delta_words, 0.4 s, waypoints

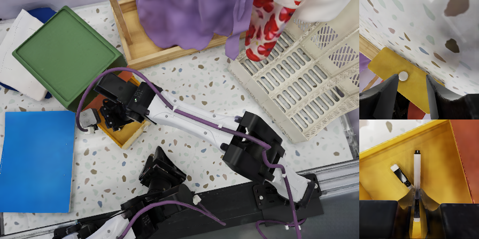R -180 719 145, -57 82 -9, -39 -17 91, 8. L -71 715 22, 12 74 66, -59 59 -56, 43. Camera 758, 0 98 18, 100 0 0

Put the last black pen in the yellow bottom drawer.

R open 13 L right 0 tipaway 0 open 1
